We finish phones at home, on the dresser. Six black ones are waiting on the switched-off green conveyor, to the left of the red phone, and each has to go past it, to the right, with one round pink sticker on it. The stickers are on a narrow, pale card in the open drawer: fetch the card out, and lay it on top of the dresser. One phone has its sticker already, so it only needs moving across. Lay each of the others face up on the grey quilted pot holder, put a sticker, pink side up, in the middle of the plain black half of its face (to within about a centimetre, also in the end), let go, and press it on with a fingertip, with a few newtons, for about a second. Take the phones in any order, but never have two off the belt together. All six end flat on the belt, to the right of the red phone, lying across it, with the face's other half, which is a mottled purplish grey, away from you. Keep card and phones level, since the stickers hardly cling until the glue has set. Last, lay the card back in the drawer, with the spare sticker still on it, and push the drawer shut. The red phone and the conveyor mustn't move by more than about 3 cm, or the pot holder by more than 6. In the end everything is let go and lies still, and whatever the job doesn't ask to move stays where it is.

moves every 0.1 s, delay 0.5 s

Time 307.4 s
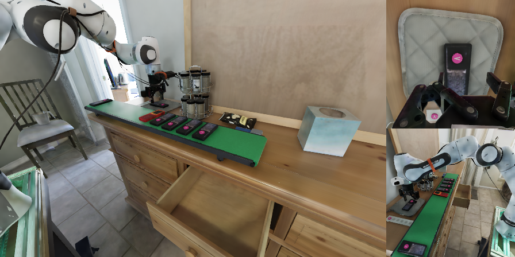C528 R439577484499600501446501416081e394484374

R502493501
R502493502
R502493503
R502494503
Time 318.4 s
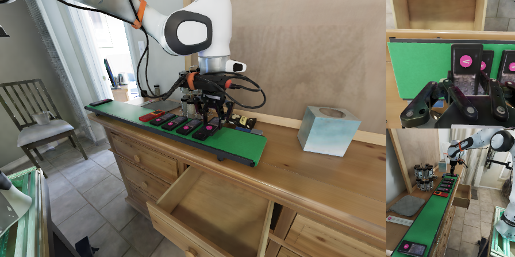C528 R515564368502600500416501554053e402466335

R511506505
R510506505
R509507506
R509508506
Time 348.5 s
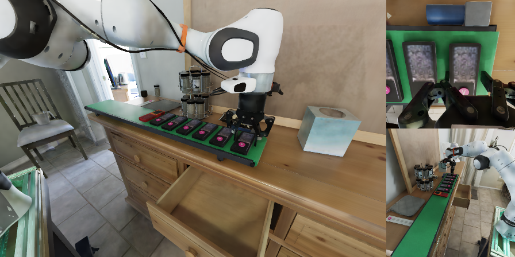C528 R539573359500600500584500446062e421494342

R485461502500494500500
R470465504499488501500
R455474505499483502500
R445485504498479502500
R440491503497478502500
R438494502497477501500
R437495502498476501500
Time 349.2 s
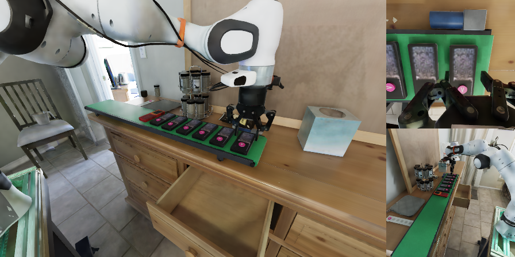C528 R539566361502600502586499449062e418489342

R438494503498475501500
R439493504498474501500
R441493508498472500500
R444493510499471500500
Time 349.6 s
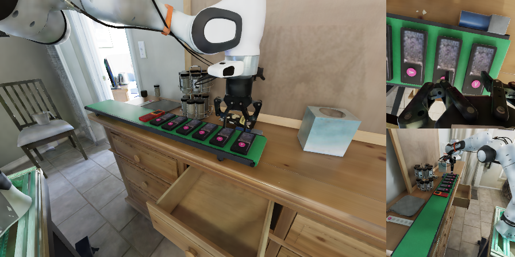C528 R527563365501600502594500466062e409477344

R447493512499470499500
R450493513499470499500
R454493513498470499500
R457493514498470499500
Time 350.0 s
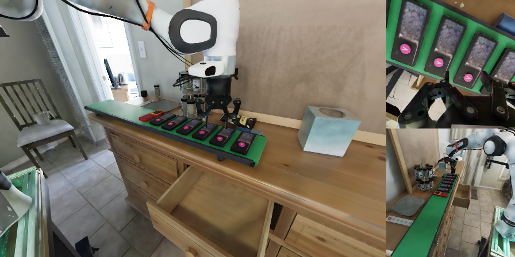C528 R512563369499600501599501488062e399466344

R460493515498469498500
R462494515499469498500
R463494515499469498500
R464493514499470498500
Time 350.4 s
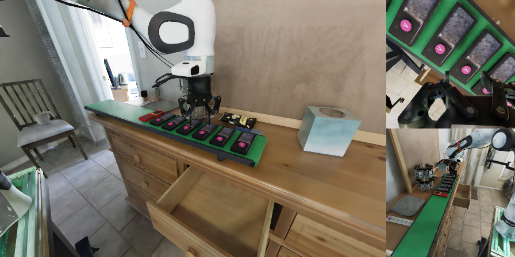C528 R498563376499600501599501516062e390458342

R465493514498470498500
R466493514498470498500
R466493515498469498500
R467493515498469498500
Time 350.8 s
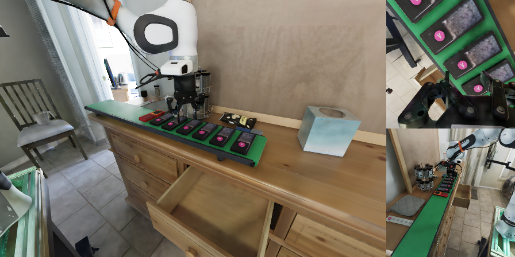C528 R487563384499600502590501543062e383454340

R467493515498470498500
R468493514499470498500
R469494514499470498500
R470494514499470498500
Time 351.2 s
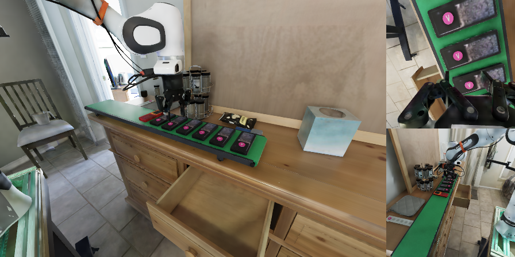C528 R476563391498600502574500567062e378451339

R470494515498470497500
R470494516498469497500
R470494518499469497500
R471494519499470497500
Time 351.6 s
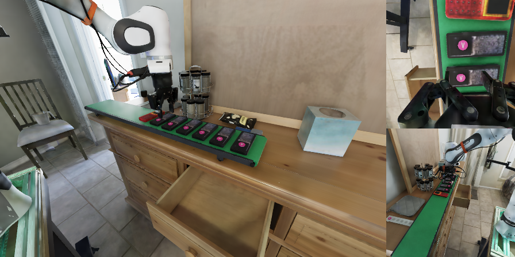C528 R466563398498600501555500583062e374450338

R473494521499471497500
R474494523499471497500
R476494525499472497500
R478494527499473497500
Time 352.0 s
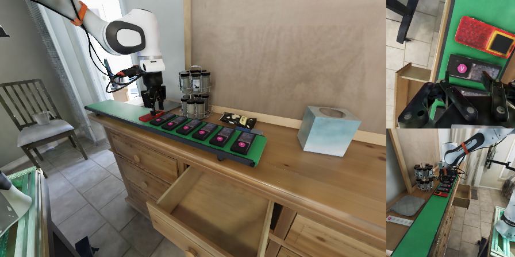C528 R455563406498600501530500596062e370448338

R481495529499475498500
R483495530498477498500
R487496533498479498500
R491496537498480497500
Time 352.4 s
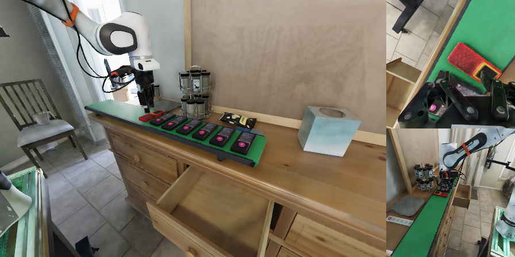C528 R443563416498600501499499600062e367448338

R495498541498482498500
R497499544498483498500
R499500544498484498500
R500500545497485498500
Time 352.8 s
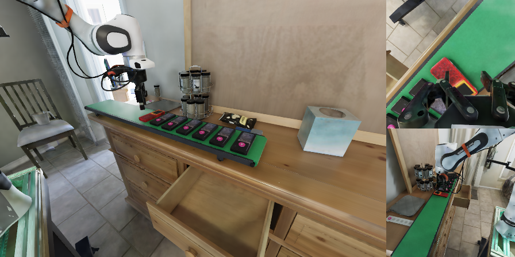C528 R435563425498600502480498598062e366448340

R500500545497485498500
R500499544497485499500
R499499544496485499500
R499499544496485499500
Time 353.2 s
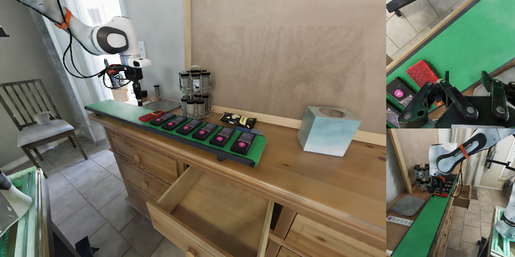C528 R427563438499600503463497593062e366449345

R500499544496486499500
R500500545496486499500
R500500545496486498500
R500500544496486498500
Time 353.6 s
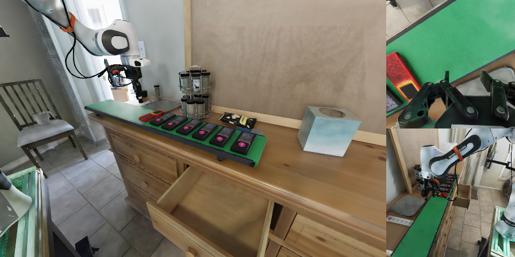C528 R423563450499600503453497588062e368452351

R500500545496486498500
R500500546497485498500
R501500545497486498500
R501501546497486498500
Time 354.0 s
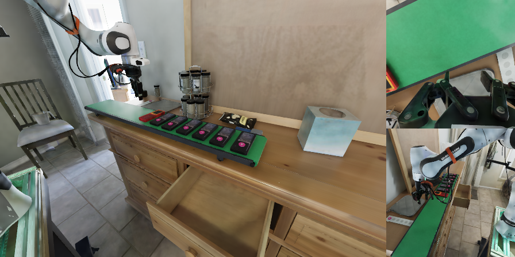C528 R417563465498600503441497581062e371457359

R501501547496486498500
R501501546496486498500
R502504546497486498500
R503507543497487498500
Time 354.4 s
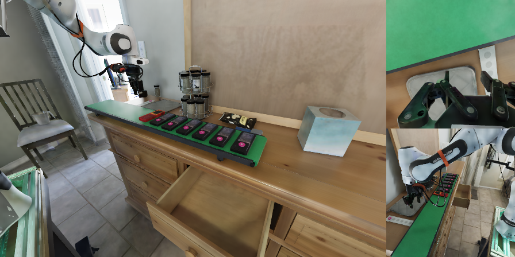C528 R412564478498600503431496573062e372463368

R508507531497490497500
R510513524497492497500
R512516518497494497500
R512516514497494497500
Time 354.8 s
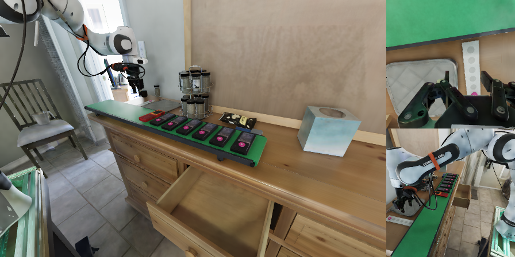C528 R406564491498600503423496564062e373471376

R512512510497495497500
R513511506497496497500
R513509502497497497500
R513508500497497497500
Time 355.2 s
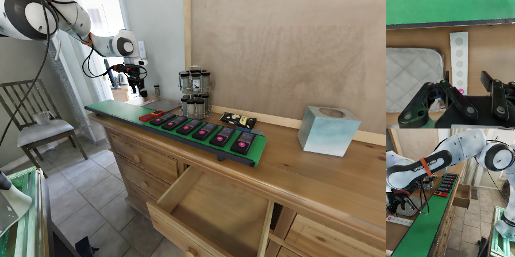C528 R404568499497600503419496558062e374479383

R513508499497497497500
R513508500497497497500
R513509500498497497500
R513508500498497497500
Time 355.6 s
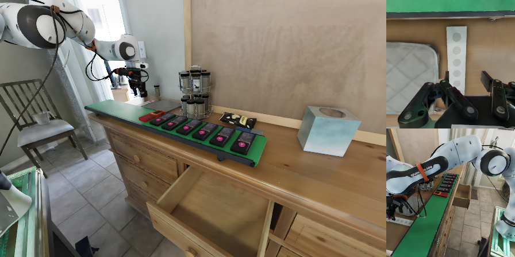C528 R404572502497600502417496556062e374484386

R513505501498498496500
R513503501499498496500
R513501502499498496500
R513500502499498496500
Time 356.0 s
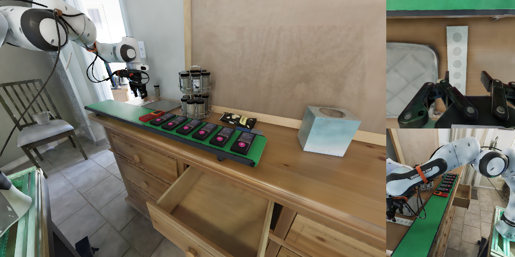C528 R404575502497600501417496556062e374485387

R513500502499498496500
R514500501499498496500
R511500501499498497500
R508501500
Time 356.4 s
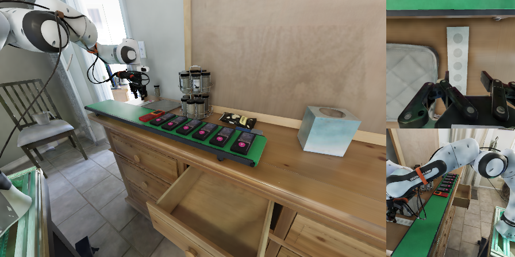C528 R404576502496600501417497556062e375486387

R505500499
R503500498
R502499497
R501499497
R500499498
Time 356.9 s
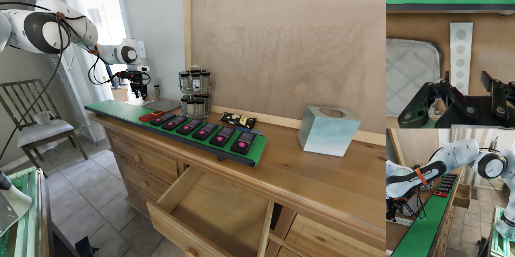C528 R406576503500600501416499555062e375487388

R499499498
hold
hold
hold
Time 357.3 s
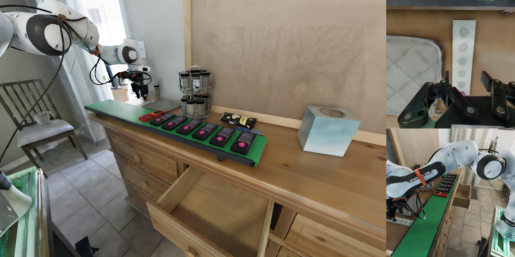C528 R407576503500600500416500554062e375488388

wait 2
R499503499
R499506499
R499508499
R499511499
R499512499
R499510500
R499507501
R500504502
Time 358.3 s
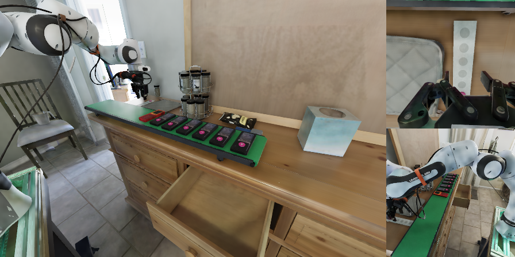C528 R407576502500600500416500554062e375488388

R500503502
R500503502
R500503502
R500503502
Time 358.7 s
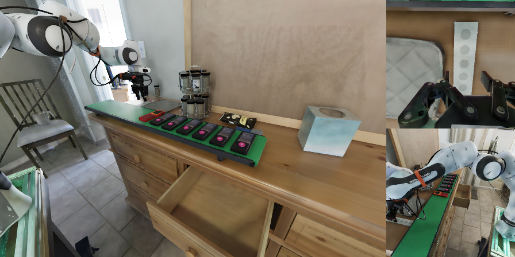C528 R407579502500600499416501554062e375489388

R500503502
R500502501
hold
hold
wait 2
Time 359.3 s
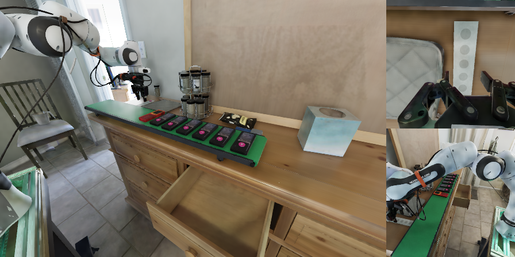C528 R407579502500600499416500554062e375489388

hold
R499503499
R499506499
R499509499
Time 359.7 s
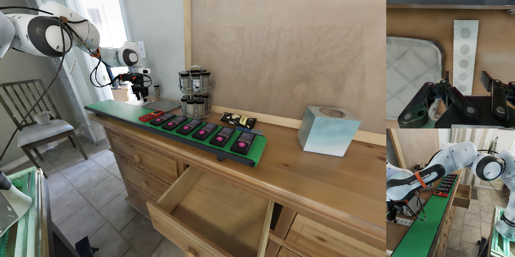C528 R407580502500600500416500554062e375489388

R500510499
R500508499
R500508500
R500508501
R500509501
R500510502
R500508502
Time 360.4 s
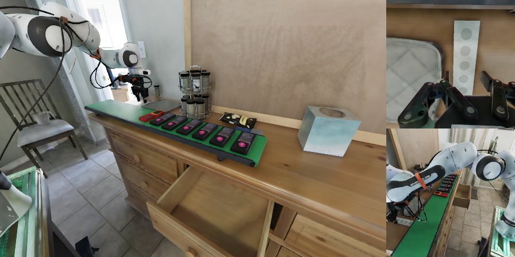C528 R407582502500600500416500554062e375489388

R500506502
R500504502
R501502502
R501502501
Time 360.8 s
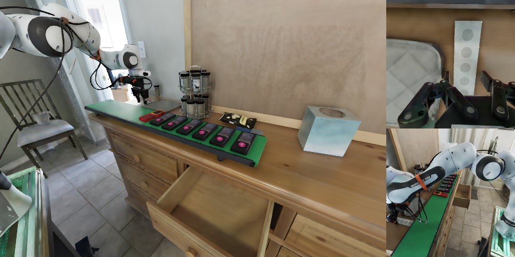C528 R407584502500600500416500554062e375489389

R501502501
R500502502
hold
hold
